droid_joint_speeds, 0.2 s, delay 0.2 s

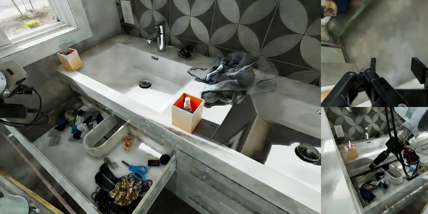R joints 13 -24 28 -168 127 153 -106, 319 263 43, 40 64 -65, -58 73 36, 54. Camera 111 -489 444, 62 35 -71, 44 -89 -5

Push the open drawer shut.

[0.41, 0.09, 0.06, 0.00, -0.09, 0.30, 0.75, 0.35]
